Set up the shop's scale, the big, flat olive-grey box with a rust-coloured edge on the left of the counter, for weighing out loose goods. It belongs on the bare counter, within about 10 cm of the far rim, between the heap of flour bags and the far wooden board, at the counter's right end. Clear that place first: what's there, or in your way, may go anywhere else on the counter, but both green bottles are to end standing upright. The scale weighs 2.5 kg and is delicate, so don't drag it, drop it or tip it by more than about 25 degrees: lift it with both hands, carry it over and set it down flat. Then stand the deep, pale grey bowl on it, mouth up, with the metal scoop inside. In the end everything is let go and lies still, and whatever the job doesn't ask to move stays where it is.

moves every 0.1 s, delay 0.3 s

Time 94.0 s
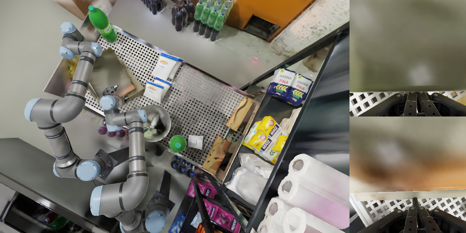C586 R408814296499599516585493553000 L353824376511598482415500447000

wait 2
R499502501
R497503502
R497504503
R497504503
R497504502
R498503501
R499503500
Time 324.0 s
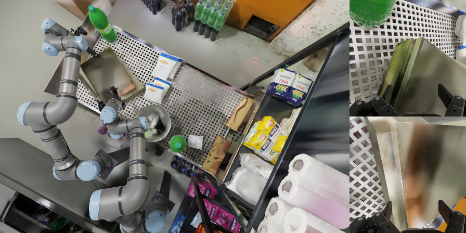C586 R405803309494584554459449575087 L364803374552583481569446452087

R498510502 L502507498
R498509502 L502506498
R498508502 L501505499
R498507502 L501505499
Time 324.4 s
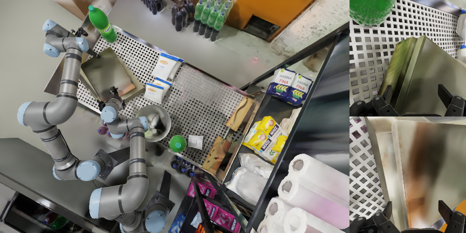C586 R405805309494584554459449575087 L364805373552583481569446452087

R499507502 L501504499
R499506502 L501504499
R499506502 L501504499
R499506501 L501503499
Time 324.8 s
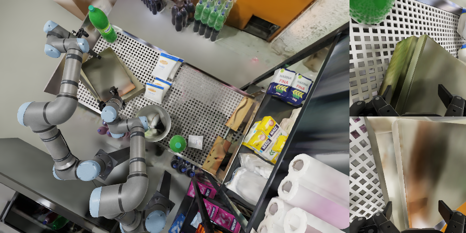C586 R404806310494584554459449575087 L365806373552583481569446452087

R499506501 L501503499
R499506501 L501503499
R498506501 L501503499
R499505501 L501503500
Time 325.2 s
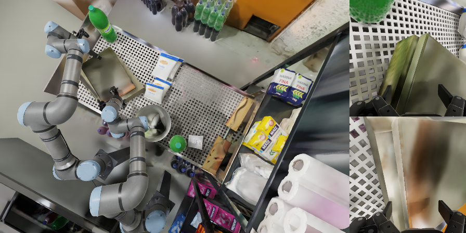C586 R404807310494584554459449575087 L365808373552583481569446452087

R499505501 L501503500
R499505501 L501503500
R499506501 L501504499
R499505501 L500503499
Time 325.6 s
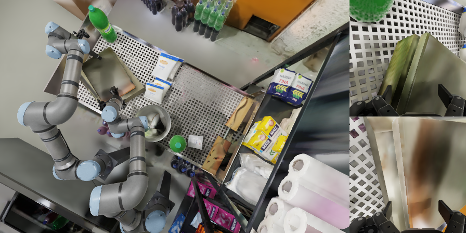C586 R404808310494584554459449575087 L365808372552583481569446452087

R499504501 L500502499
R499503501 L500501500
R499503501
R499503501
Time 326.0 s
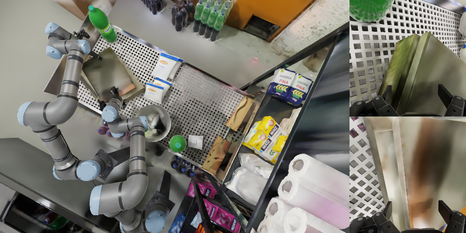C586 R404809310494584554459449575087 L365809372552583481569446452087

R499502500
hold
hold
hold
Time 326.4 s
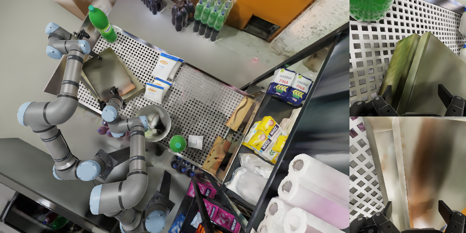C586 R404810311494584553459449575087 L365809372552583481569446452087

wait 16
R500500501 L500500499
L501500498
R499500502 L501500498
R499500503 L502500497
R499500503 L502499498
R499501502 L502498499
R499503501 L501497500
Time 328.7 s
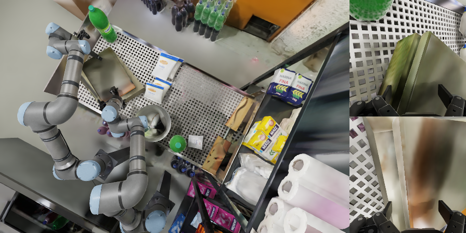C586 R404810311494584553459449575087 L365810372552583481569446452087

R500503500 L501497500
R500503500 L501497500
R500502500 L501498500
hold
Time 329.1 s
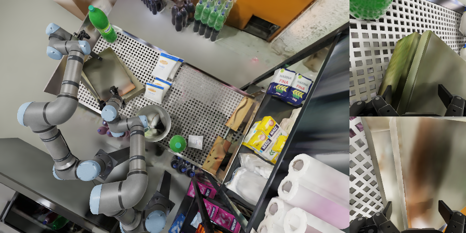C586 R404809311494584554459449575087 L365810372552583481569446452087

hold
hold
hold
hold
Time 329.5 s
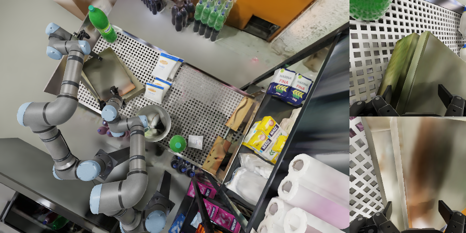C586 R404810311494584553459449575087 L365809372552583481569446452087

L500501500
R499499501 L501501499
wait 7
R500500500 L502499499
L502499499
L502499499
hold
hold
R500500501 L501500499
R499500501 L502500498
L502500498
L502500498
L502500498
L502499499
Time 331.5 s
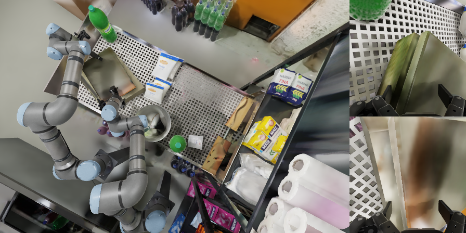C586 R403810312494584553459449576087 L366809371552583482569446452087

L502499499
L502499499
L502500499
L502499499
L502499499
L502499499
L502500499
L502500499
L502500499
R499499501 L502500498
R499499502 L503500498
R499499502 L503500498
R499499502 L503500498
R499499502 L503499498
R499499502 L502499498
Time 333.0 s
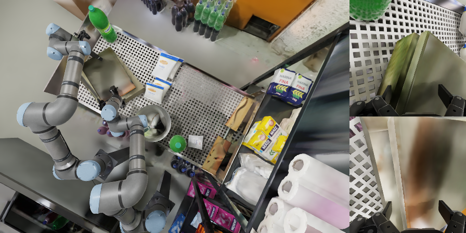C586 R403810312494584553459449576088 L366809371552584482569446452088

R499499502 L502499498
R499499502 L502499498
R499499502 L502499498
R499499502 L502499498
R499499502 L502499498
R499499502 L502499498
R499499502 L502499498
R499499502 L503499498
R499499502 L502499498
R499498502 L503499497
R498498503 L503499497
R498498503 L503499497
R498498503 L503499497
R498498503 L503499497
R498498503 L503499497
R498498502 L503499497
R498498502 L503499497
R498498503 L503499497
R498498503 L503499497
R498498503 L503499497
R498498503 L503499497
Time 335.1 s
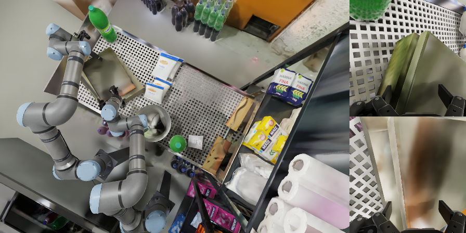C586 R403810312494585553459450576088 L366809371552584482569447452088

R498498502 L503499497
R498498503 L503499497
R498498503 L503500497
R498498503 L503500497
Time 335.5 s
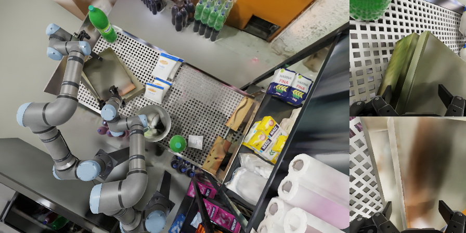C586 R403810312494585553459450576088 L366809371552584482569447452088

R498498503 L503499498
R498498503 L503499498
R498498503 L503499498
R498498503 L503499498
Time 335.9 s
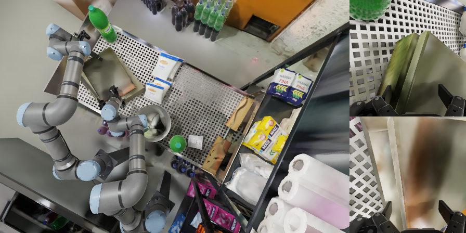C586 R403810312494585553459450576088 L366809371552584482569447452088

R498498503 L503499498
R498497502 L503499498
R498496502 L503499498
R498496502 L503499498
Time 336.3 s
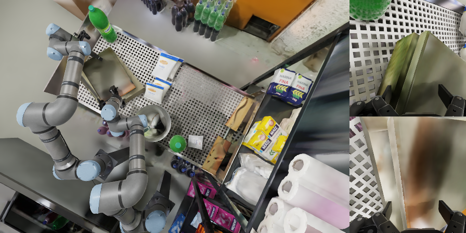C586 R403810312494585553459450576088 L366809371552584482569447452088

R498496503 L503500498
R498496503 L503500498
R498496503 L503500498
R498496503 L503500498
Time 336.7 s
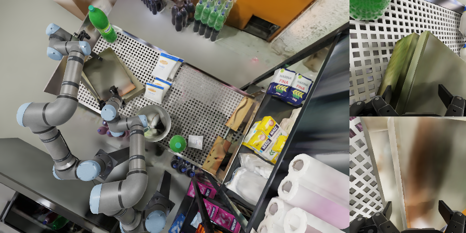C586 R403810311494585553459450576088 L366809371552584482569447452088

R498496503 L503499498
R498496502 L503499498
R498496502 L503499498
R498496502 L503499498
R498496503 L503499498
R498496503 L503499498
R498496503 L503499498
R498496503 L503499498
R498496503 L503499498
R498496503 L503499498
R498496503 L503499498
R498496503 L503499498
R498496503 L503499498
R498496502 L503499498
R498496503 L503499498
R498496503 L503499498
R498496503 L504499498
R498496503 L503499498
R498496503 L503499498
R498496503 L503499498
R498496503 L503499498
R498496503 L503499498
R498496503 L503499498
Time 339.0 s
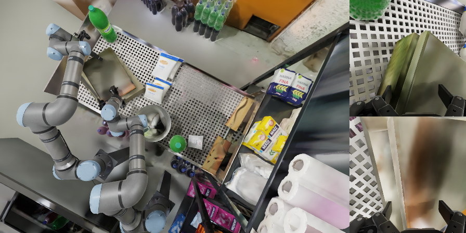C586 R403810312494585553459450576088 L366809371552584482569447452088

R498496503 L504498498
R498496502 L504498497
R498496502 L504498497
R498496503 L504498497
R498496503 L504498497
R498496503 L504498497
R498496503 L504498497
R498496503 L504498497
R498496503 L504498498
R498496503 L504498498
R498496503 L504498498
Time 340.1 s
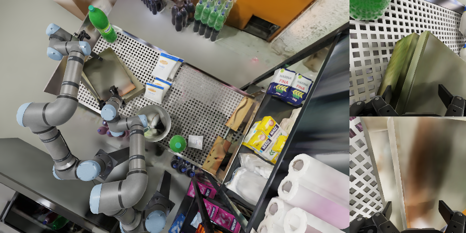C586 R403810312494585553459450576088 L366809371552584482569447452088

R498496503 L504499497
R498496503 L503499497
R498496502 L503499497
R498496502 L503499497
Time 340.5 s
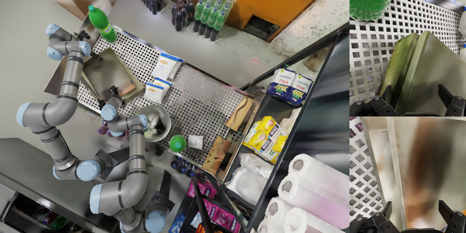C586 R403810312494585553459450576088 L366809371552584482569447452088

R498496502 L503499497
R498496502 L503498497
R497496502 L504498497
R497496503 L504498497
R497496502 L504498497
R497496502 L504498497
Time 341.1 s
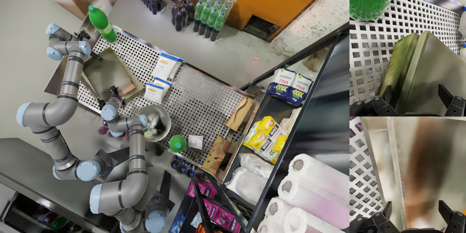C586 R403810312494585553459450576088 L366809371552584482569447452088

R498496502 L504498497
R497496502 L504498497
R497496502 L504499497
R497496502 L504499497
R497496502 L504499497
R497496502 L504498497
R497496502 L504498497
R497496502 L504499497
R497496502 L504499497
R497496502 L504499497
R497496502 L504499497
R497496502 L504499497
R497496502 L504499497
R497496502 L504499497
R497496502 L504499497
R497496503 L503499497
R497496503 L503499497
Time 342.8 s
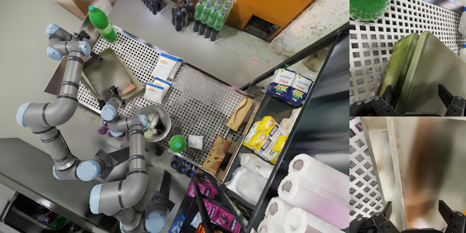C586 R404810312494585553459450576088 L366809371552584482569447452088

R497496503 L503499497
R497496503 L503498497
R497496503 L504498497
R497496503 L504498497
R497496503 L504498497
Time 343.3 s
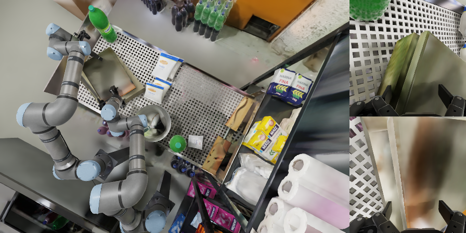C586 R404810312494585553459450576088 L366809371552584482569447452088

R497496503 L504498497
R497496503 L504498497
R497496503 L504498497
R497496503 L504498497
R497496502 L504499497
R497496502 L504499497
R497496502 L504499497
R497496502 L504499497
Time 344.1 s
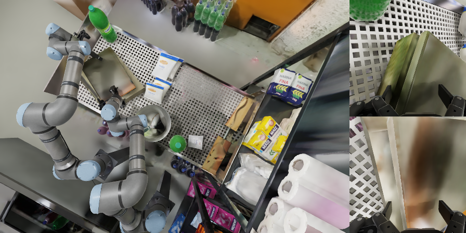C586 R404810312494585553459450576088 L366809371552584482569447452088

R497496502 L504499497
R497496502 L504499497
R497496502 L504499497
R497496502 L504499497
R497496502 L504499497
R497495502 L504499497
R497495502 L504499497
R497495502 L504499497
R497495502 L504499497
R497495502 L504499497
R497495502 L504499497
R497495502 L504499497
R497495502 L504499497
R497495502 L504499497
R497495502 L504499497
R497495502 L504498497
R497495502 L504498497
R497495502 L504498497
R497495502 L504498497
R497495502 L504499497
R497495502 L504499497
R497494503 L504499497
R497494503 L504499497
R497494503 L504499497
R497494503 L504499497
R497494503 L504499497
R497494503 L504499497
R497494503 L504499497
R497494503 L504499497
R497494503 L504499497
R497494503 L504499497
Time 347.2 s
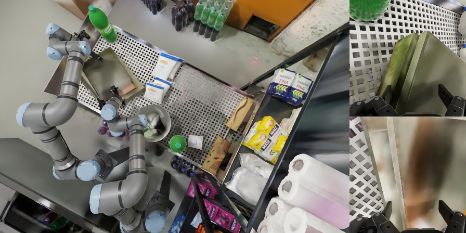C586 R404810312495585552459450576088 L366809371552584482569447452088

R497494503 L504499497
R497494503 L504499497
R497494503 L504499497
R497494503 L504499497
R497494503 L504499496
R497494503 L504499496
R497493503 L504499496
R497492503 L504499496
R497492503 L504499496
R497492503 L504499496
R497493503 L504500496
R497493503 L504499496
R497493503 L504498496
R497492503 L504498496
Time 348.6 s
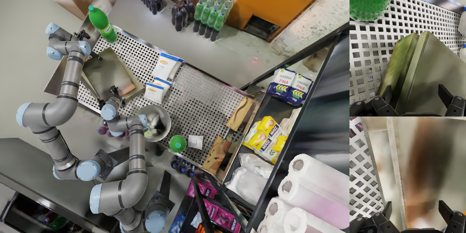C586 R404810312495585552459451576088 L366809371552584482569447452088

R497492503 L504499496
R497493503 L504500496
R497493503 L504499496
R497493503 L504499497
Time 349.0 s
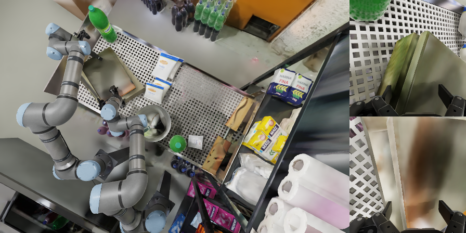C586 R404810312495585552459451576088 L366808371552584482569447452088

R497492503 L504499496
R497493503 L504499496
R497493503 L504499496
R497493503 L504498496
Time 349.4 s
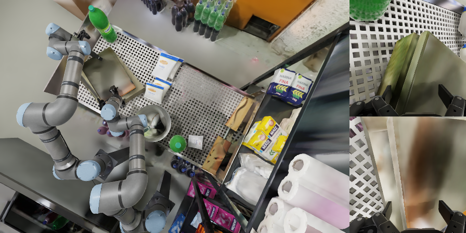C586 R404810312495585552459450576088 L366808371552584482569447452088

R497493503 L504498497
R497493503 L504499496
R497493503 L504499496
R497493503 L504499496
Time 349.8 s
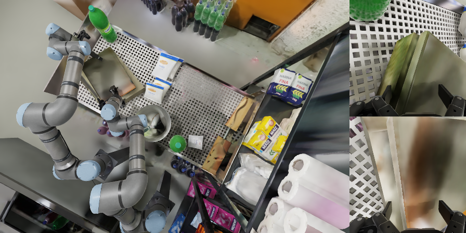C586 R404810312495585552459450576088 L366808371552584482569447452088

R497493503 L504498497
R497493503 L504498497
R497493503 L504499497
R497493503 L504499496
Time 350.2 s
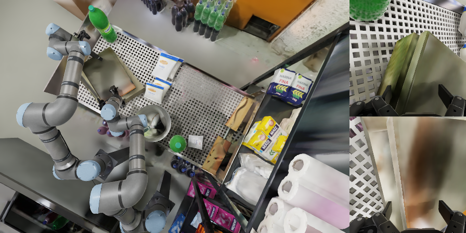C586 R404810312495585552459451576088 L366809371552584482569447452088

R497493503 L504499496
R497493503 L504499497
R497493503 L504498497
R497492503 L504498496
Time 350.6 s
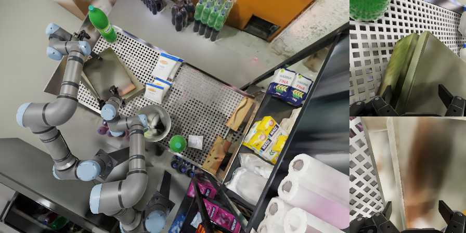C586 R404810312495585552459450576088 L366809371552584482569447452088

R497491503 L504499496
R497491503 L504499496
R497491503 L504499497
R497492503 L504499497
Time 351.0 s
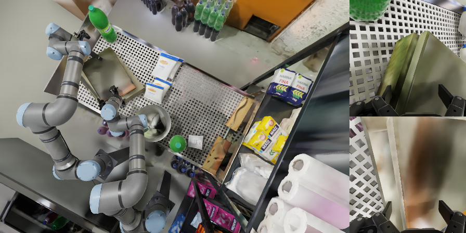C586 R404810312495585552459450576088 L366808371552584482569447452088

R497492503 L504499497
R497492503 L504500497
R497492503 L504500497
R497492503 L504499497
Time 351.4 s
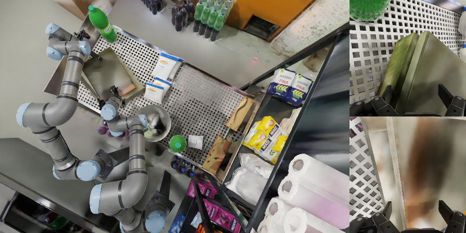C586 R404810312495585552459451576088 L366808371552584482569447452088

R497491503 L504498497
R497491503 L504498497
R497492503 L504499497
R497492503 L504499497
R497492503 L504499497
R497491503 L504498497
R497491503 L504498497
R497492503 L504499497
R497492503 L504499497
R497492503 L504499497
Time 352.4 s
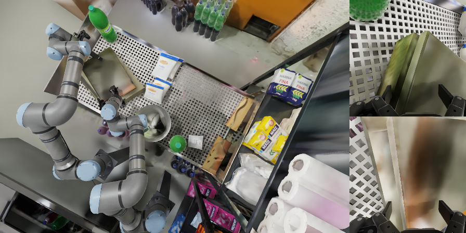C586 R404810312495585552459451576088 L366809371552584482569447452088

R497492503 L504499497
R497492503 L504498497
R497491503 L504498497
R497490503 L504499497
R497490503 L504499497
R497490503 L504499497
R497490503 L504499497
R497490503 L504499497
R497490503 L504499497
R497490503 L504499497
R497490503 L504498497
R497490504 L504498497
R497490504 L504498497
R497490503 L504498497
R497490503 L504498497
R497490503 L504498497
R497490504 L504498497
R497490504 L504498497
R496489504 L504499497
R496490504 L504499497
R496490504 L504499497
R496489504 L504498497
R496489504 L504498497
R496489504 L504498497
R496490504 L504498497
R496490504 L504498498
R496489504 L504498498
R496489504 L504498498
R496489504 L504498498
R496490504 L504499497
R496490504 L504499498
R497490504 L504499498
R496490504 L504499498
R496490504 L504499498
R496489504 L504499497
R496489505 L504499497
R496489505 L504499497
R496489504 L504499497
R496489505 L504498497
R496489505 L504498497
R496489505 L504499497
R496489505 L504499497
R496489504 L504499497
R496489504 L504498497
R496489505 L504498497
R496490504 L504499497
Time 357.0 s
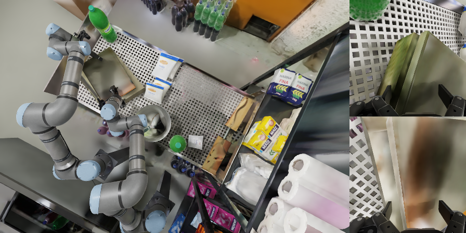C586 R404809311495585552459451577088 L366809371552584482569447452088

R496490504 L504500497
R496490505 L504499497
R496490505 L504499497
R496490505 L504499497
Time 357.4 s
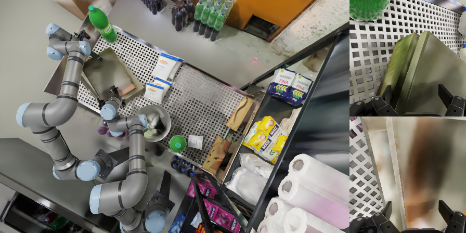C586 R404809311495585552459451577088 L366809371552584482569447452088

R496490505 L504499497
R496490504 L504499497
R496490504 L504499497
R496490504 L504498497
R496490504 L504498497
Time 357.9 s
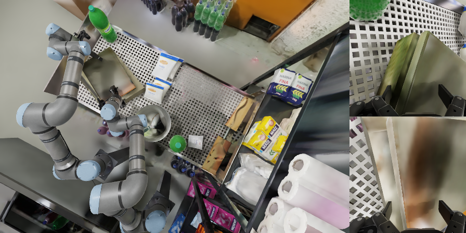C586 R404809311495585552459451577088 L366809371552584482569447452088

R496490504 L504499497
R496490504 L504500497
R496490504 L504499497
R496490505 L504499498
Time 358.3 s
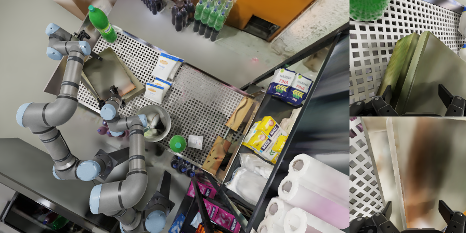C586 R404809311495585552459451577088 L366808371552584482569447452088

R496490505 L504498498
R496489505 L504498497
R496488504 L504498497
R496488504 L504497497
R496487504 L504496497
R496487504 L504496496
R496488504 L504497496
R496489504 L504498496
R496488505 L504497497
